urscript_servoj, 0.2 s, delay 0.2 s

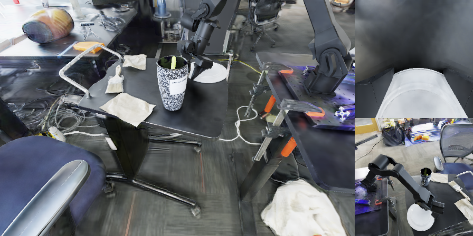R joints -30 132 80 -30 -21 -65, 402 -157 16, 30 25 -92, 60 -80 -2, 86. Camera 304 492 376, 16 -70 -69, -98 -22 1
servoj([-0.5169, 2.3037, 1.3968, -0.5200, -0.3747, -1.1317])
rq_move(0)

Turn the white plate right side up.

servoj([-0.5699, 2.2812, 1.3585, -0.5244, -0.3758, -1.1921])
